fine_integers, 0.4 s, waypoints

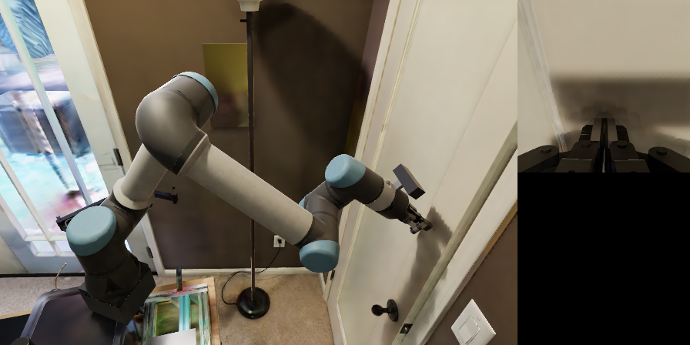R 279 -798 1274, 28 -77 -57, -94 -34 0, 1. Camera -351 -582 1799, 77 28 -58, 34 -94 0
27933,-79761,127410,19584,-13796,10196,130

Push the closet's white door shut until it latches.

28036,-80049,127286,19617,-13776,10206,0
